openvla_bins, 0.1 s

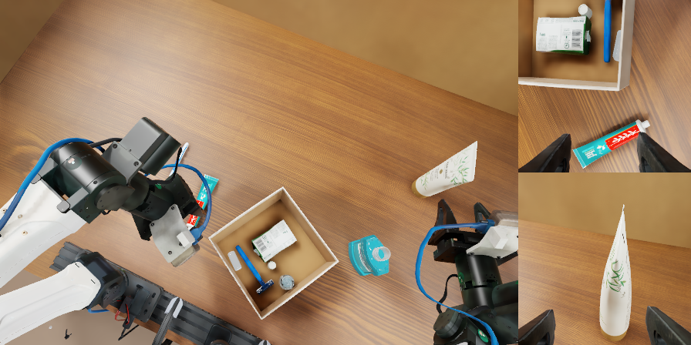R 357 65 596, 12 -82 56, 99 11 -5, 59. L -122 87 611, 42 41 81, -75 66 6, 44. Camera 778, 0 -29 -96

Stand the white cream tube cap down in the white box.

128 128 129 128 128 128 154 128 128 128 128 128 128 117
